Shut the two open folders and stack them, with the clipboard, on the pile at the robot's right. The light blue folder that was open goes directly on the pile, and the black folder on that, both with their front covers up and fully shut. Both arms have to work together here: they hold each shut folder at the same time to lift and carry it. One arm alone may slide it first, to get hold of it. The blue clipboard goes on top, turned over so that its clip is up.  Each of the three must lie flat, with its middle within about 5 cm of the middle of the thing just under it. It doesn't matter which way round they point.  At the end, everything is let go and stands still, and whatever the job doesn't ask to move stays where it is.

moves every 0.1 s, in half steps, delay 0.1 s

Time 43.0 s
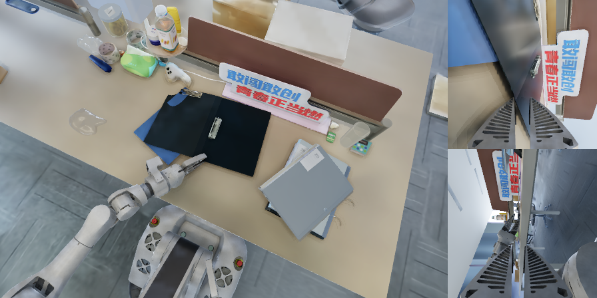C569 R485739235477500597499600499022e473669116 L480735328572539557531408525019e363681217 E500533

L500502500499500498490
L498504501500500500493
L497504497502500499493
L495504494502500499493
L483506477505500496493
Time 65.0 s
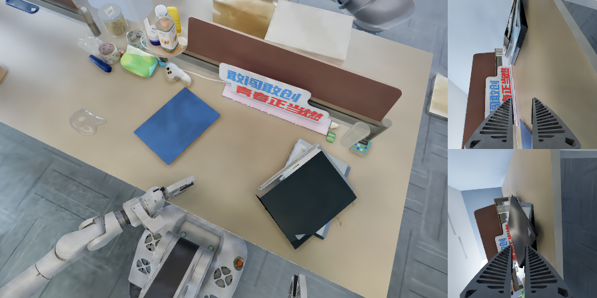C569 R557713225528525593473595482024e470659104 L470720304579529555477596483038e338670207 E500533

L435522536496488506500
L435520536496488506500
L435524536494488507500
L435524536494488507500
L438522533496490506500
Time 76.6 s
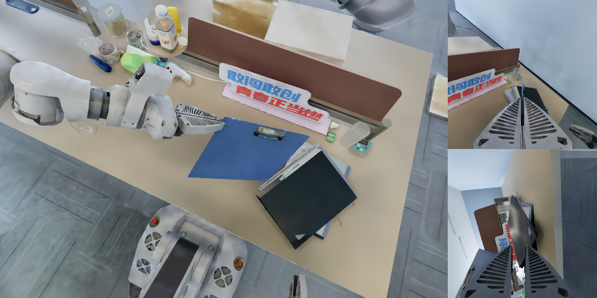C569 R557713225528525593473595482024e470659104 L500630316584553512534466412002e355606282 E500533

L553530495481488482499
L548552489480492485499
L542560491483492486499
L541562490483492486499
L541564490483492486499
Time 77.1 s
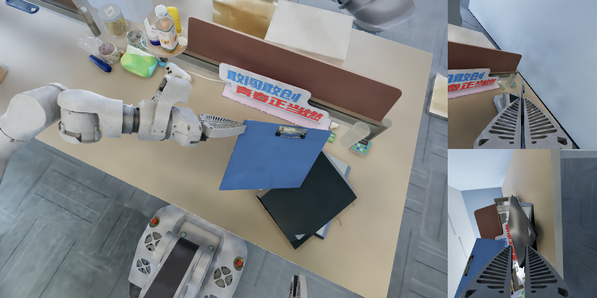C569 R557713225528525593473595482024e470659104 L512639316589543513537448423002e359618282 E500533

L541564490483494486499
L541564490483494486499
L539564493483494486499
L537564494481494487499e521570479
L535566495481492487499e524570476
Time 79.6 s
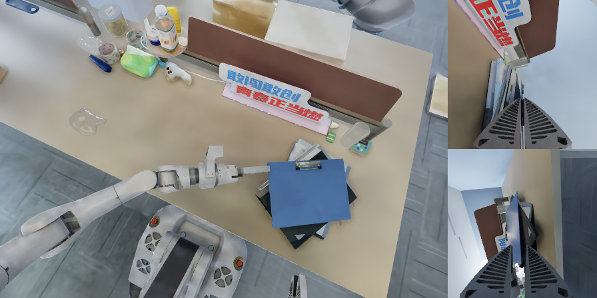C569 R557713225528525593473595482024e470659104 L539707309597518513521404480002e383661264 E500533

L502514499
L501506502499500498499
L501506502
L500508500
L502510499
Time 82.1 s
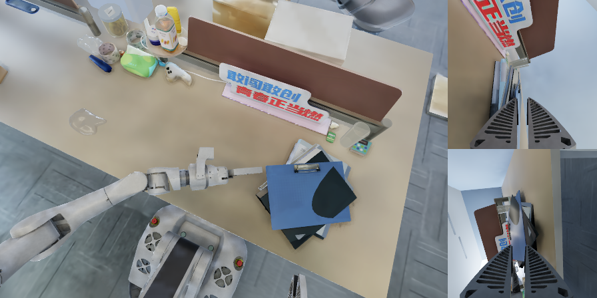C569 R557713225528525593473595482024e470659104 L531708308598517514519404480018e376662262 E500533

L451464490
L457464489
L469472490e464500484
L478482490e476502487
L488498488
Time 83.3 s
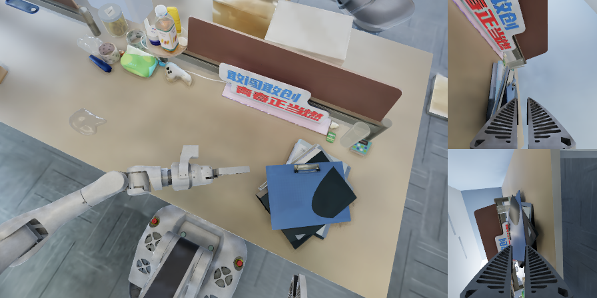C569 R557713225528525593473595482024e470659104 L519698306598518513520404481018e362661259 E500533

hold
hold
hold
hold
hold
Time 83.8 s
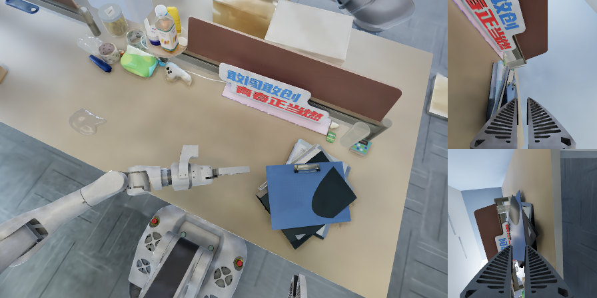C569 R557713225528525593473595482024e470659104 L519698306598518513520404481018e361661259 E500533

hold
hold
hold
hold
hold
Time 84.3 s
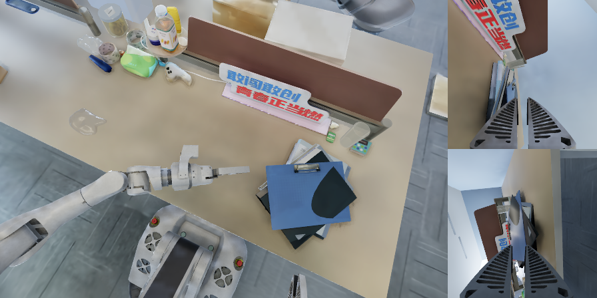C569 R557713225528525593473595482024e470659104 L519698306598518513520404481018e361661259 E500533

done
